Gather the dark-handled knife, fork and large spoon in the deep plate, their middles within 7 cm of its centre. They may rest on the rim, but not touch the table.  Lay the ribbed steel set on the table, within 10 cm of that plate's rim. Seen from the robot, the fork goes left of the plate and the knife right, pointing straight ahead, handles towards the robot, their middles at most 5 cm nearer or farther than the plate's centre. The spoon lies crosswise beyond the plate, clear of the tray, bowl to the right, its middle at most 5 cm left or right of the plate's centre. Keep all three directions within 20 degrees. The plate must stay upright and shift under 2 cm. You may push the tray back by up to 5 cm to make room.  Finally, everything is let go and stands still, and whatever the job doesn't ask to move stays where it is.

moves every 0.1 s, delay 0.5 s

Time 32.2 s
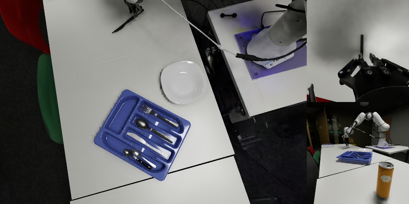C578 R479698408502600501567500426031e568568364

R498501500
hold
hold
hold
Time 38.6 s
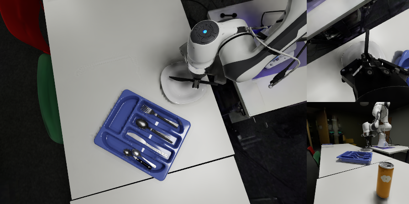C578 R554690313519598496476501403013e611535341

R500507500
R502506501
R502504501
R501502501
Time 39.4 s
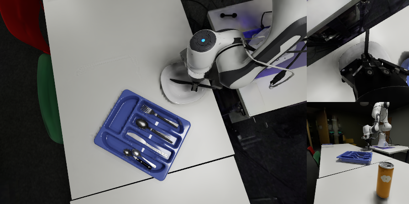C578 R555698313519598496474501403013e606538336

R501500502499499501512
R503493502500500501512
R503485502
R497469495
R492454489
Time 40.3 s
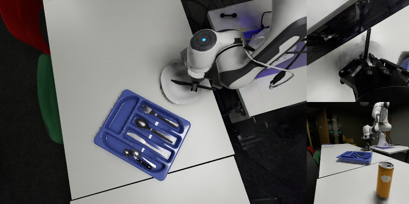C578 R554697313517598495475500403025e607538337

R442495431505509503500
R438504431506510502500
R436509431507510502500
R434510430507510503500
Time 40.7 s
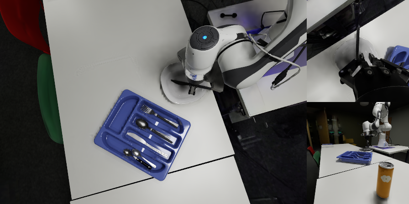C578 R543682298512599493472496404025e610537337

R433510430507510503500
R433510429507510503500
R436514435507509502500
R439518441507508502500
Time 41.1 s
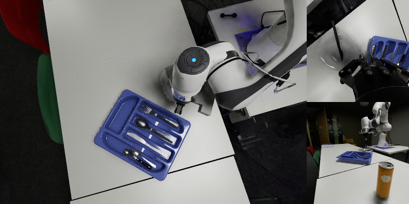C578 R529680280507600493465496407025e604541330

R450527455506506502500
R459534467506505502500
R472533482506504501500
R482528492506503500500
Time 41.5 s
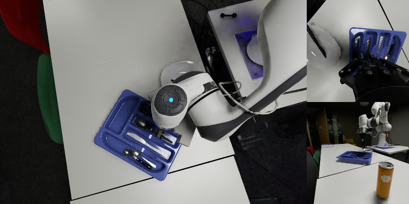C578 R512681259502600494457496410025e594553318

R488517499505502500500
R492507502505502500500
R494500504505502500500
R496498505505502500500
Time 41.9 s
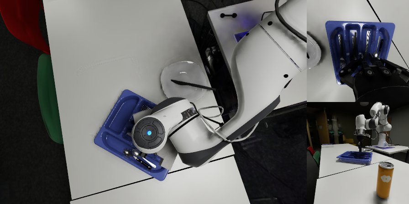C578 R501689246500600495454496411025e587565309

R497498506505502500500
R497499506505502500500
R498500505504502500500
R498501502
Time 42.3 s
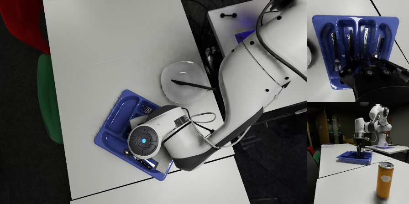C578 R499694245500600496453497412025e584571307

hold
hold
hold
hold
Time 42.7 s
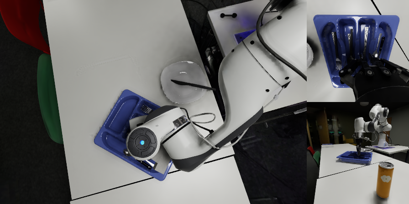C578 R498693246500600499452500412025e584572306

hold
hold
hold
hold
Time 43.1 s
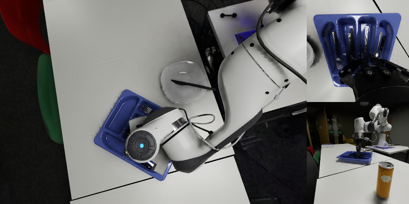C578 R498693246500600500452501413025e584572306

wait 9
R504509496
R507519492499502500500
R507527491
R506533490
R502531491
R499527492
R497520493498502501500
R496515492498502501500
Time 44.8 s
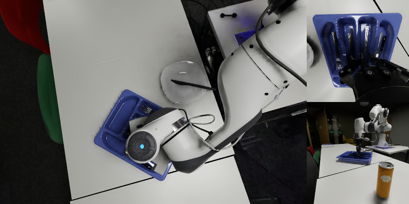C578 R499695246501600501451501413025e584573305

R496511491498502501500
R496510491497502501500
R496509492497502501500
R496509492497502501500
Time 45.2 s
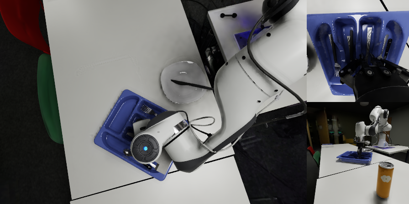C578 R500703246501600502451502413025e583577304

R496509492497502501500
R496509492497501501500
R497509492497501501500
R497510492497501501500
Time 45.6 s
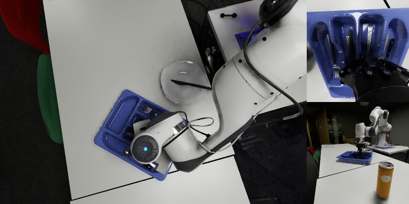C578 R500705245501600502451503413025e582578303

R497510492497501501500
R497510492497501501500
R497510492497501501500
R497510492497501501500
R498510494
R498509495
R499509495
R499509496
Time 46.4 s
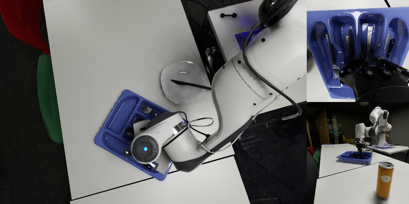C578 R500705245501600502451502413025e582579303

R500509497
R500508498
R499505498
R499505498
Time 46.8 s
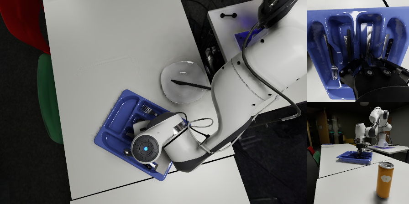C578 R499705244500600501450501413025e582579303

R499505498
R499498498
R499491499
R499491499
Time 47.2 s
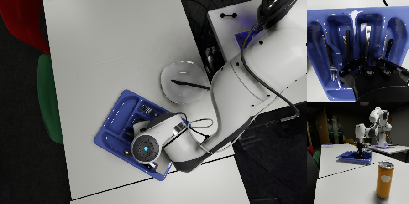C578 R499706244500600500450500413025e582580303

R500491499
R499491498
R499491497
R499491497
R499491497
R499494498
R499498498
R499500499
R500501499
R499502499
R499503499
R499503499
R499504499
R499504499
R499505499
R499505499
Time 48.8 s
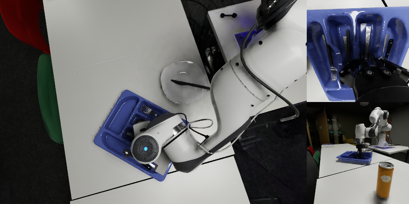C578 R499706243500600500450500413025e582580303

R499505499
R499505499
R499505499
R500505499
R500505499
R500505499
R500505499
R500505499500499500476
R500505499500499500476
R500505500500499500478
R501506503501500499487
R502505504501500499490
R502505504501500499490
R502505504501500499490
R502505504
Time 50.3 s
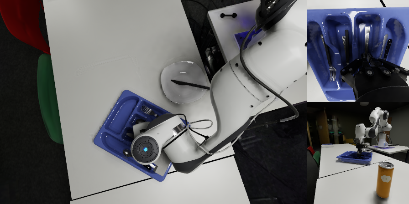C578 R499706242499600499450499413010e582580302

R502505504
R502505504
R502498504
R502490504
R502470504
R502451504
R506429517501498499490
R510414531501497499490
R520424560502493499490
R531441585503489499490
R540464603503485498490
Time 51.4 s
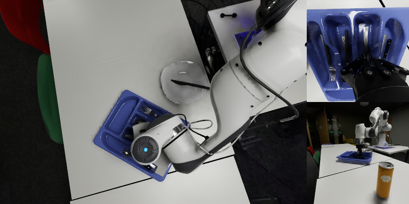C578 R498704242499600499450499413010e583578303

R545479609502482499490
R546486609501480500490
R547488607501478501490
R547486604501477501490
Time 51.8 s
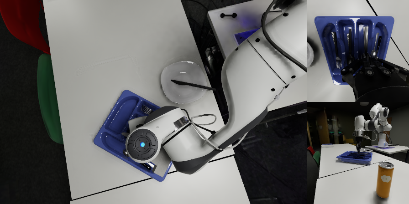C578 R498685249499600498453498412010e586566310

R547485602500476501490
R546484600500476501490
R545484600500476501490
R544485598500476502490
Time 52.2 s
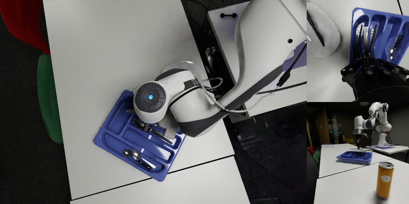C578 R505684278501600499469500405010e592552322

R543485596499476502490
R543489594499477502490
R542491593499478502490
R539504583499481502490
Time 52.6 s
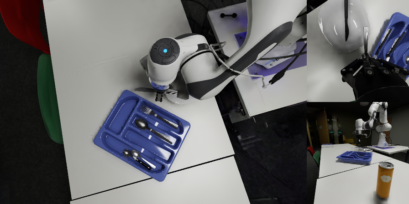C578 R514684307502600500490500401010e598543334

R535516572499484502490
R528528548499488501490
R520537527499491501490
R512538511500494501490
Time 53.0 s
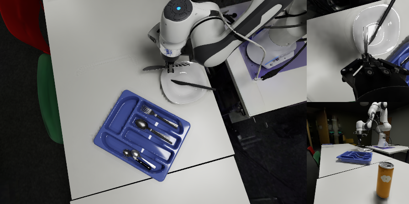C578 R524684339501600500513500401010e604537345

R506537503500495501490
R502530500500496501490
R498523500
R496515501
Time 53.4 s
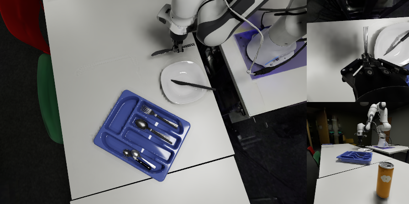C578 R531690355501600500522499403010e604538349

R495510502
R496506502
R497504502
R500502502
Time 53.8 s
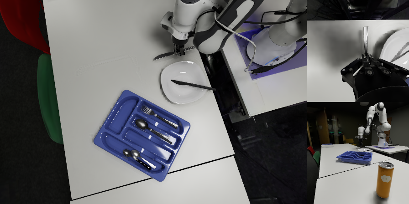C578 R533701355501600500525500403010e595542347

R502501501
R502499501
R501497501
R501495502
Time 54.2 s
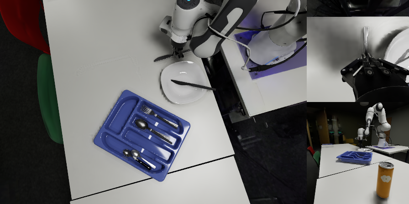C578 R532705355501600500526500403010e591545347

R501495502
R501495501
R501495501
R502495500
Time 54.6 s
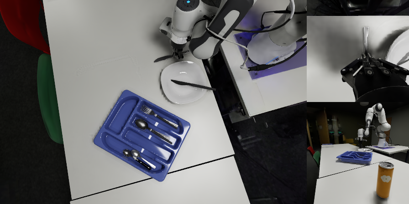C578 R532707355501600500526500403010e589546347

R502495499
R503495499
R503496499
R502498499
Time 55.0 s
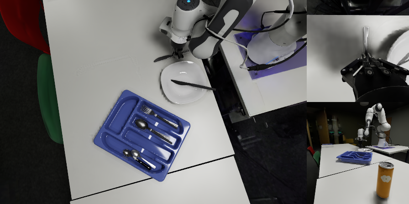C578 R532707356500600500527500404010e589546347

hold
hold
hold
hold
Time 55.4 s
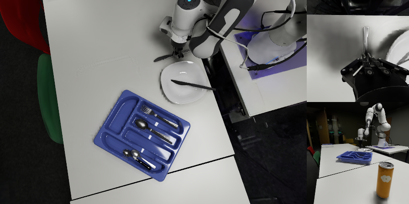C578 R532706355500600500527500404010e590545347

R500501500500501499514
R500501500500501499512
R500493500500501499512
R500485500
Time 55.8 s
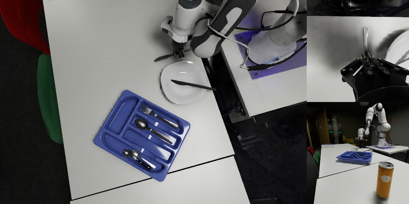C578 R532705355500600500527500404010e591545347

R500466499
R500448498
R497437477501504500500
R496433456501509500500
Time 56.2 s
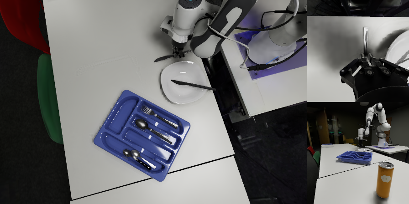C578 R532705355500600500527500404023e592544347

R493448431502515500500
R490466416502520500500
R486484411504525499500
R481497410505527498500
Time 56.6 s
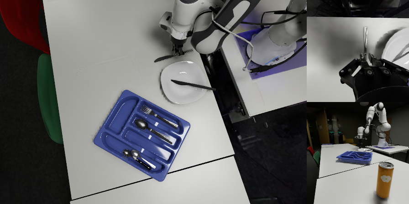C578 R530695355500600500527500404023e599540348

R476504412507529498500
R472508413508531497500
R469511413508531497500
R468512412508530497500
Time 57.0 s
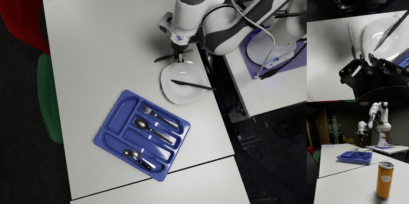C578 R528681332498600500510500401023e610535346

R468518417507526497500
R470523421507523497500
R475533438506519498500
R478541452505515498500
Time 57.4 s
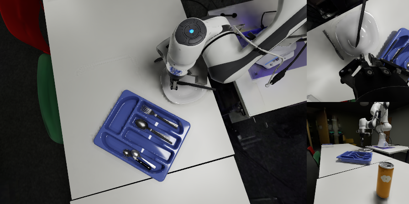C578 R524679304500600502481502402023e606539337

R484541471504510498500
R488537485504507498500
R491526494503504498500
R494516496503503499500
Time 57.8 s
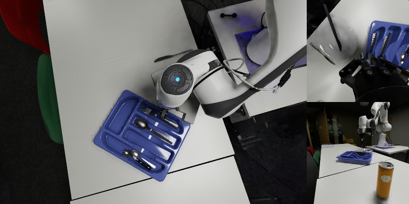C578 R517681280503600506460506409023e599546325

R495510497502503499500
R496507498502502499500
R497507499
R498507499502502499500
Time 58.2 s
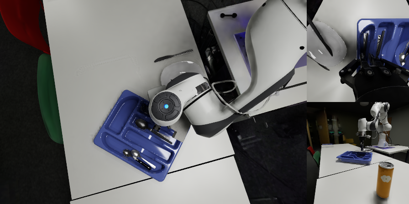C578 R514690273504600507454509412023e593553318

R498507500
R498506500
R499504500
hold
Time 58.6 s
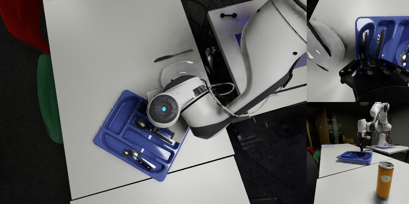C578 R514691273504600508453509412023e592555317

hold
R500498501
R501498501
R501498501
